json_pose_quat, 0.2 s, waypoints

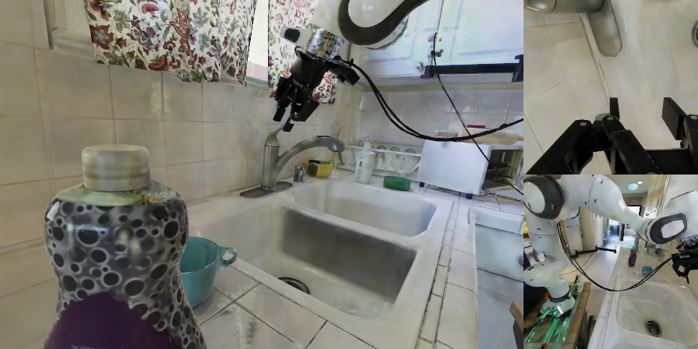R 710 -126 243, 45 -16 -88, -76 46 -47, 46. Camera 464 486 249, 43 -88 -21, -89 -45 6
{"arm": {"position": [0.710, -0.126, 0.243], "rotation": [0.157, -0.486, 0.839, -0.187], "gripper": 0.046}}

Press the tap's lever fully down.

{"arm": {"position": [0.697, -0.191, 0.266], "rotation": [0.197, -0.530, 0.792, -0.230], "gripper": 0.045}}
